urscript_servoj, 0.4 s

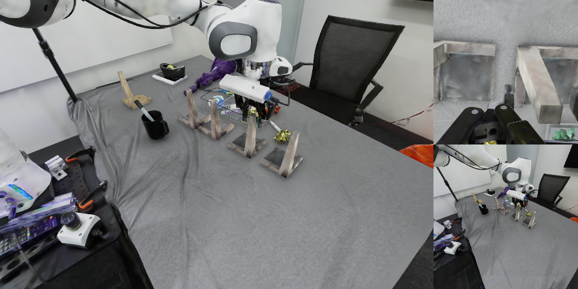R joints -17 48 -10 -73 10 119 -44, 684 -288 166, -2 4 -100, -24 97 4, 56. Camera 263 -713 611, 40 62 -68, 81 -59 -6
servoj([-0.2887, 0.8344, -0.1694, -1.2673, 0.1732, 2.0695, -0.7627])
rq_move(93)

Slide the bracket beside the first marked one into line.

servoj([-0.2593, 0.7229, -0.1763, -1.2827, 0.1542, 1.9753, -0.7226])
rq_move(92)
